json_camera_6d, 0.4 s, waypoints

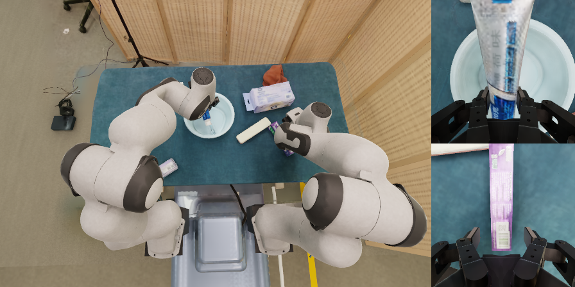R 360 -13 1079, 0 31 95, 88 -45 15, 62. L -52 -162 1061, -4 18 98, 95 -28 9, 34. Camera 1126, -1 -31 -95
{"right": {"position": [0.360, -0.013, 1.079], "rotation": [-0.475, -0.836, 0.276, 0.880, -0.452, 0.146], "gripper": 0.062}, "left": {"position": [-0.052, -0.162, 1.061], "rotation": [-0.295, -0.942, 0.163, 0.955, -0.284, 0.087], "gripper": 0.034}}

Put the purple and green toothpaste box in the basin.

{"right": {"position": [0.343, -0.031, 1.120], "rotation": [-0.465, -0.840, 0.281, 0.885, -0.444, 0.140], "gripper": 0.062}, "left": {"position": [-0.053, -0.144, 1.122], "rotation": [-0.295, -0.941, 0.164, 0.955, -0.284, 0.086], "gripper": 0.000}}
